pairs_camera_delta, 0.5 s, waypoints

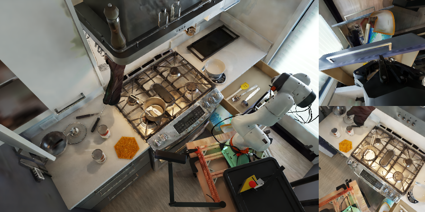R 903 -44 1760, -18 19 96, -91 34 -24, 0. Camera 1531, 0 -48 -88

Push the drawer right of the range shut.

position x=+35 y=+60 z=+39 rotation rx=+5.2 ry=-5.6 rz=-10.4 grip=-1
